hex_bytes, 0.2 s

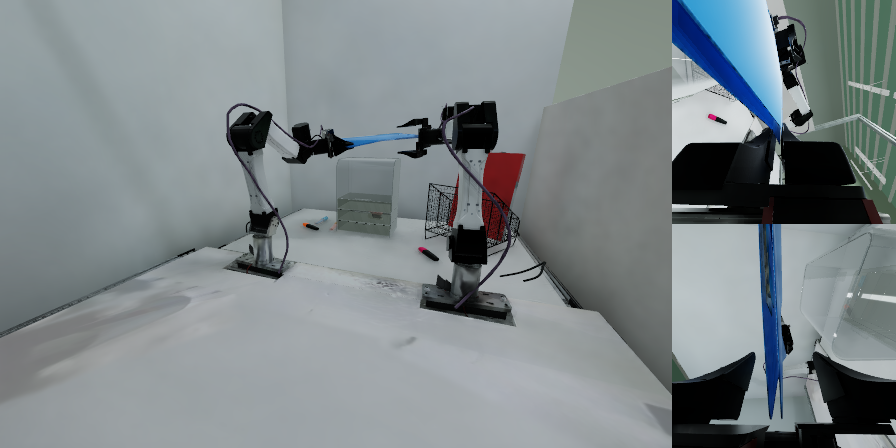R 255 -3 1115, -75 5 65, 11 99 4, 89. L 53 15 1073, 99 -15 2, -14 -95 -29, 5. Camera 399, 0 29 96, 100 0 0

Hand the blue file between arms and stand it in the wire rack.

7FB80B7FD7F17FB7F5774800800800800800800FFF
